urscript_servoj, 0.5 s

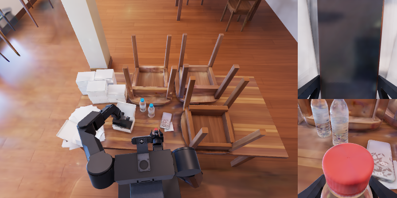R joints 4 16 51 -104 -8 -53 15, 354 -96 96, 96 -1 -28, 0 -100 1, 56. L joints 63 -26 -85 55 16 -66 -27, 491 201 43, 0 -6 -100, -95 30 -2, 73. Camera -180 -24 1324, 57 -3 -82, -8 -100 -2
servoj([0.0763, 0.2871, 0.8864, -1.8192, -0.1371, -0.9314, 0.2606]) # right
rq_move(113) # right
servoj([1.0980, -0.4452, -1.4919, 0.9604, 0.2718, -1.1460, -0.4664]) # left
rq_move(69) # left

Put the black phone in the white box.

servoj([0.0823, 0.2745, 0.8871, -1.8031, -0.1449, -0.9300, 0.2559]) # right
rq_move(0) # right
servoj([1.0847, -0.4362, -1.5022, 0.9390, 0.2583, -1.1381, -0.4469]) # left
rq_move(31) # left
